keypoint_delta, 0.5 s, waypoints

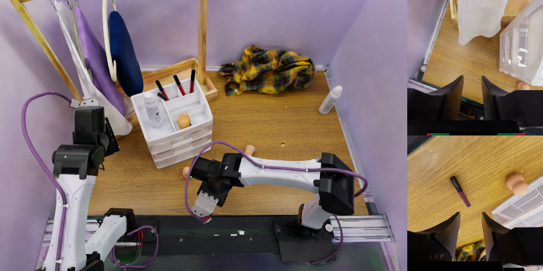R 44 861 304, -16 98 9, -89 -19 42, 37. L -295 695 365, -27 71 66, 93 0 38, 32. Camera 958, 0 87 50, 100 0 0

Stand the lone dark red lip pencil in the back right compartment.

R496536490549493501534513491 L500500500496500498505501502
